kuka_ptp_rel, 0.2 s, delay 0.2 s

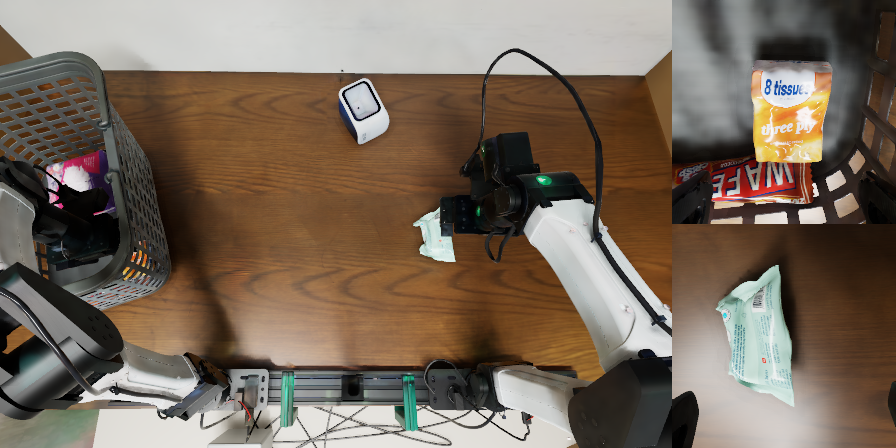R joints 5 86 63 -55 1 6, 300 -222 136, 22 1 -98, 2 -100 0, 91. L joints 40 102 78 -71 4 26, 240 440 123, -2 -9 -100, 25 -97 8, 70. Camera 63 34 789, 33 -1 -94, 0 -100 1

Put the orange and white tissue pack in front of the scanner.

R: GRIP(91.8)
L: PTP_REL {A1 -0.21, A2 0.65, A3 -2.41, A4 2.96, A5 0.02, A6 -0.25}
L: GRIP(70.1)
